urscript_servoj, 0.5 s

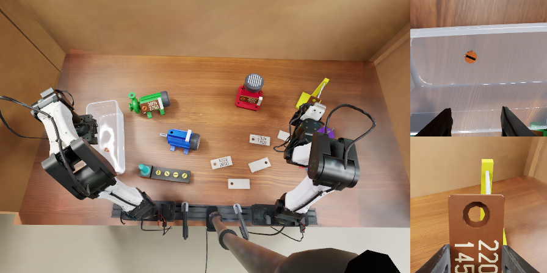R joints -11 105 25 70 13 1, 408 -374 129, 89 -42 -17, -42 -91 0, 40. L joints 40 100 83 -73 0 -60, 244 456 150, 0 0 -100, 98 18 0, 37. Camera -37 23 930, 36 2 -93, 4 -100 -1
servoj([-0.1989, 1.8370, 0.4389, 1.2231, 0.2258, 0.0205]) # right
rq_move(148) # right
servoj([0.6938, 1.7462, 1.4505, -1.2700, -0.0033, -1.0475]) # left
rq_move(156) # left

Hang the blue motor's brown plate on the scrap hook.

servoj([-0.2156, 1.8293, 0.4401, 1.2422, 0.2397, 0.0197]) # right
rq_move(176) # right
rq_move(153) # left
